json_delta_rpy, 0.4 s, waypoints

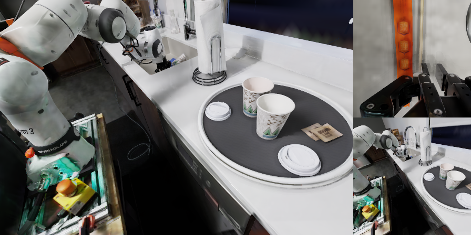R 554 558 -140, 13 17 -98, 95 27 17, 18. Camera 253 -518 447, 21 72 -67, 90 -41 -15

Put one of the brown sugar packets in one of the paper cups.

{"arm": {"position": {"x": -9.1, "y": -9.6, "z": 154.4}, "rotation": {"roll": -0.2, "pitch": -0.1, "yaw": 0.5}}}
